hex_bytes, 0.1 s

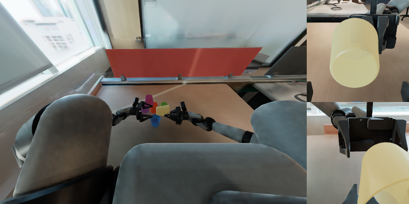R 79 454 320, -100 1 4, 4 0 100, 5. L -17 455 351, 100 1 -1, -1 -1 -100, 83. Base. Camera 628, 0 72 69, 100 0 0

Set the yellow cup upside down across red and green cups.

8098057FF7FE8087F9FFF8057FB7FF8058077FD110800800800
